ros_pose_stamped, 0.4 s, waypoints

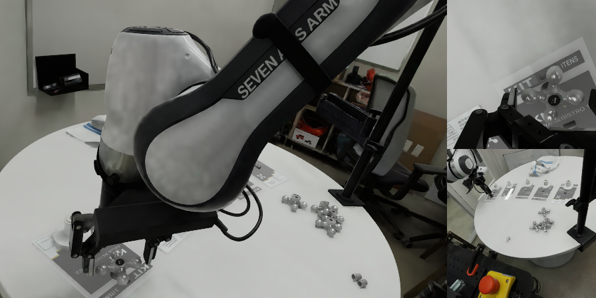R 627 215 24, 0 0 -100, 45 89 0, 80. Camera 380 460 403, 43 -81 -41, -80 -55 25
pose: {position: {x: 0.6266, y: 0.2147, z: 0.0241}, orientation: {x: 0.230, y: 0.973, z: -0.002, w: 0.002}}
gripper: {position: 0.0797}

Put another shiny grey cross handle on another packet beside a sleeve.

pose: {position: {x: 0.6251, y: 0.2126, z: 0.0378}, orientation: {x: 0.230, y: 0.973, z: -0.002, w: 0.001}}
gripper: {position: 0.0830}
